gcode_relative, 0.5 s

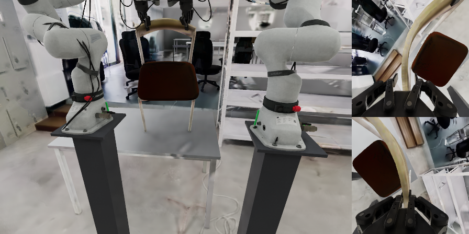R 554 17 1486, 46 -3 -89, 80 -41 43, 17. L 515 274 1490, 56 4 -83, -65 -60 -47, 56. Camera -756 -96 1476, 90 13 -42, 14 -99 0

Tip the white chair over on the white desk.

T1 G91 G1 X0.0 Y0.0 Z0.0 A0.0 B0.0 C0.0 S0.0
T2 G91 G1 X4.3 Y-5.2 Z0.1 A3.4 B2.8 C2.2 S56.2
